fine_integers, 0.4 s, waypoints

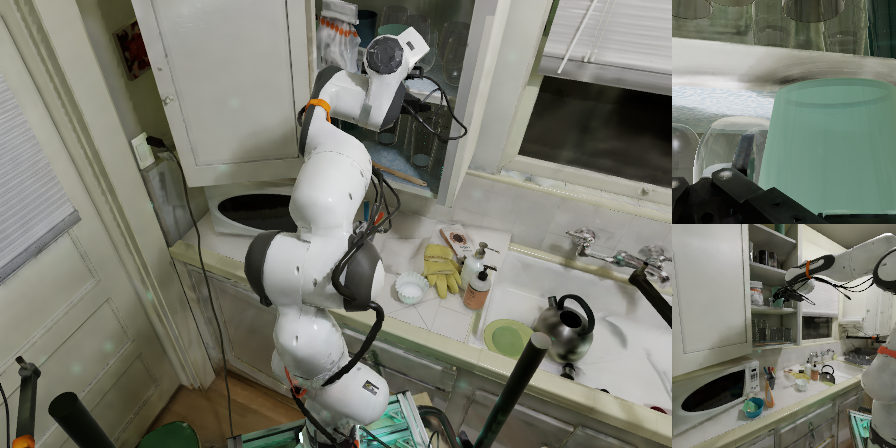R 587 -309 697, 80 -37 -48, 42 91 0, 88. Camera -440 91 1193, 71 -17 -68, -24 -97 0
58737,-30916,69671,4431,20374,-2648,8840

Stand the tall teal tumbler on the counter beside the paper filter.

58850,-30917,69745,4685,20342,-2726,4851
